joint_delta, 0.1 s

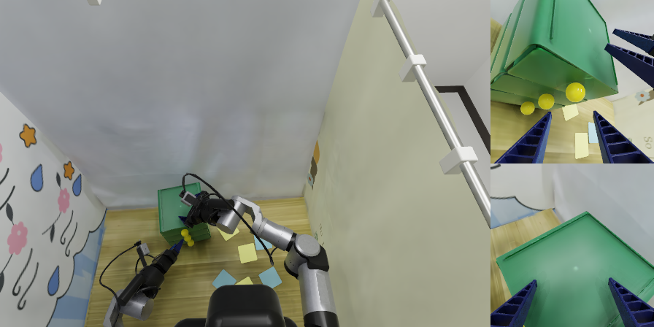R joints -79 -19 58 -68 -70 40 -95, 503 202 249, 34 74 -57, 91 -42 0, 86. L joints 23 39 4 -134 49 34 45, 371 231 200, 83 -34 -44, 14 -64 76, 52. Camera 67 -22 1368, 49 -2 -87, -3 -100 0

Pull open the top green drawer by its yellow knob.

R499499502500498498501499 L498498503494497506495501
